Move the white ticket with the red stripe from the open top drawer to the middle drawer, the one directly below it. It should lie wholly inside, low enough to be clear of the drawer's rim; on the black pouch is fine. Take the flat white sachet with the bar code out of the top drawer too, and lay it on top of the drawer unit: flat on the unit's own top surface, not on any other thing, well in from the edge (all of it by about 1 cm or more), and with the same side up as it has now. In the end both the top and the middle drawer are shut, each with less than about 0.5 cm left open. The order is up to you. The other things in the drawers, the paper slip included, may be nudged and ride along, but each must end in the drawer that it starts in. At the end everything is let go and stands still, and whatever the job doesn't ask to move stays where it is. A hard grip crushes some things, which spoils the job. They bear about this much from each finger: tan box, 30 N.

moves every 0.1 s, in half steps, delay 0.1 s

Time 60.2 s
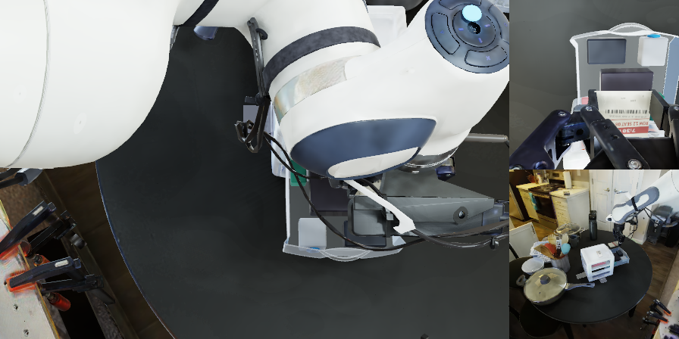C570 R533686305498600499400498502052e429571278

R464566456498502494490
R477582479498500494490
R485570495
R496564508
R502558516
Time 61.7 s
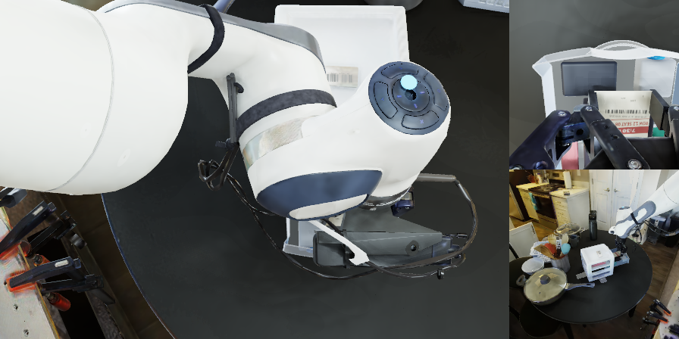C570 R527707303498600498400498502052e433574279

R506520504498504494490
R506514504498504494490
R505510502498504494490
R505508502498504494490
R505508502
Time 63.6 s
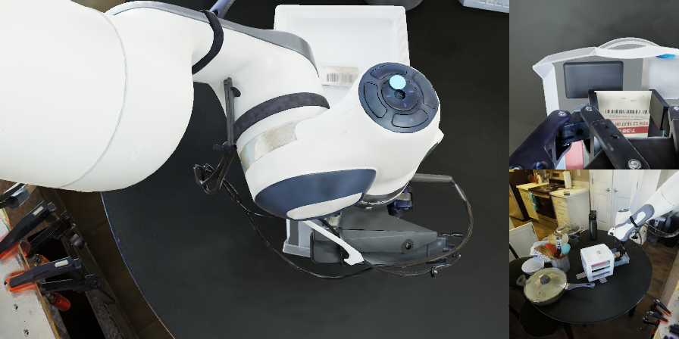C570 R528710303501600497400501504052e434575280

R497480497501498502518
R498462494503498501509
R498450484509498501500
R497442474513498501500
R494454460530498501500
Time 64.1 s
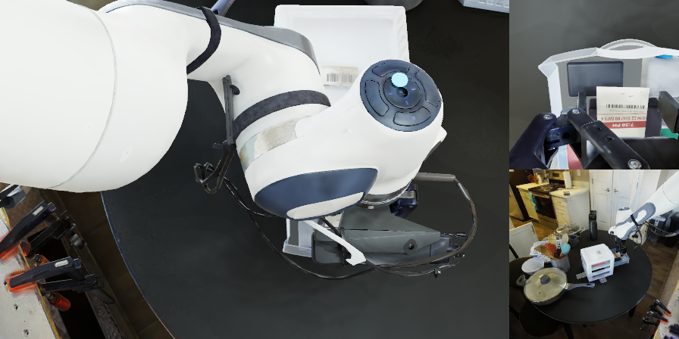C570 R529707302502600497400502504070e433574278

R491468452544498503500
R489482447554496501500
R494488443558496500500
R496494448559496499500
R497496456559494499500
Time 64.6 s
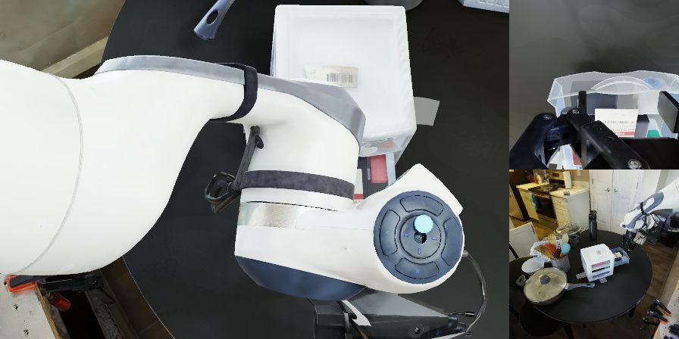C570 R528703290500597522400500504070e430572270

R501506474559494497500
R507518489561494497500
R514538508563494496500
R522550519563496496500
R530548536554496495500
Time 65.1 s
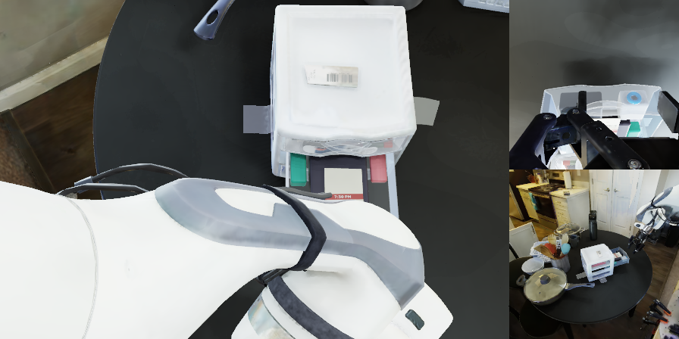C570 R524706283499585553400498502070e433574260

R535540549545498494500
R536520563531498493500
R535504570523498493500
R534490579517498494500
R531486584512500493500
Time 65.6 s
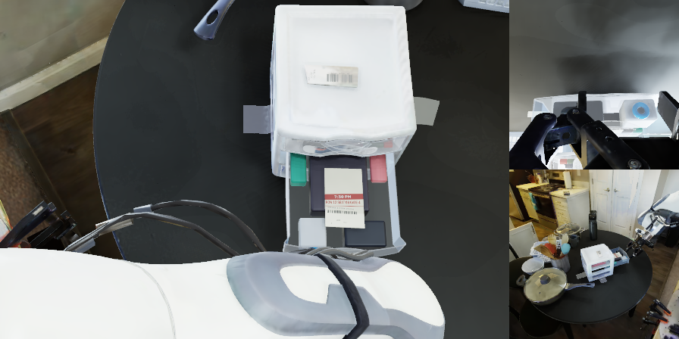C570 R524714289498574567400497500070e441580255

R529486596511502494500
R529490607509504495500
R526494586507504495500
R523496590505504496500
R519498587506504498500
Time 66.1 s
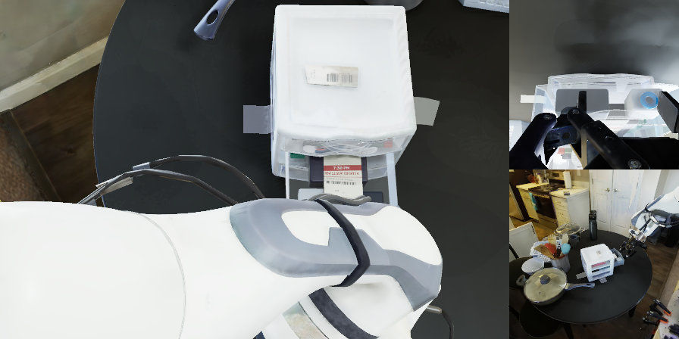C570 R525712303498572569400499498070e442581259

R519498574506506498500
R519498574506506498500
R519498568506506498500
R519498563506506498500
R519498551506506498500
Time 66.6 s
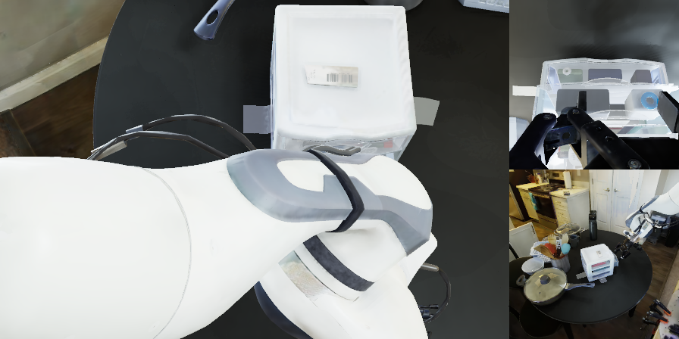C570 R525712314498573569400499498070e443581263

R519498546508506499500
R518496542508506499500
R519496540508506499500
R521496539506506498500
R521496539506506498500
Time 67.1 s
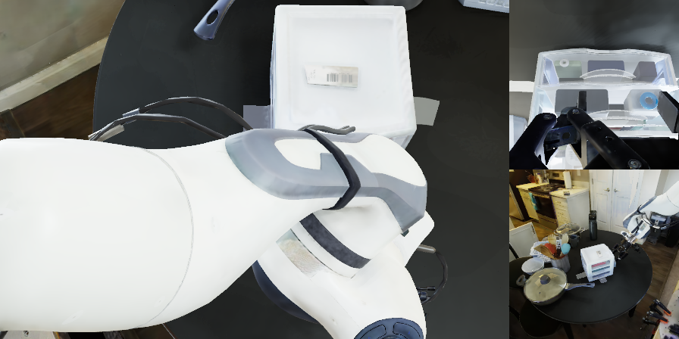C570 R525712319498573569400499498070e443581264

R522496541506506498500
R520496542508506499500
R520496537508506499500
R522496530508506499500
R522496524506506498500
